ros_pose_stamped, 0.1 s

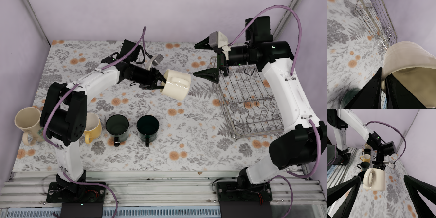R 325 -104 372, 18 92 -36, 97 -10 22, 92. L 350 -16 202, -5 -90 -43, -46 -37 81, 8. Camera -187 37 939, 51 -5 -86, -1 -100 4
right_pose: {position: {x: 0.3253, y: -0.1043, z: 0.3721}, orientation: {x: -0.567, y: -0.598, z: -0.477, w: 0.306}}
right_gripper: {position: 0.0924}
left_pose: {position: {x: 0.3500, y: -0.0161, z: 0.2024}, orientation: {x: 0.820, y: -0.212, z: 0.104, w: 0.522}}
left_gripper: {position: 0.0075}

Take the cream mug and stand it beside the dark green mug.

right_pose: {position: {x: 0.3304, y: -0.1297, z: 0.3464}, orientation: {x: -0.657, y: -0.541, z: -0.451, w: 0.269}}
right_gripper: {position: 0.0930}
left_pose: {position: {x: 0.3285, y: -0.0305, z: 0.1861}, orientation: {x: 0.837, y: -0.309, z: 0.082, w: 0.444}}
left_gripper: {position: 0.0000}
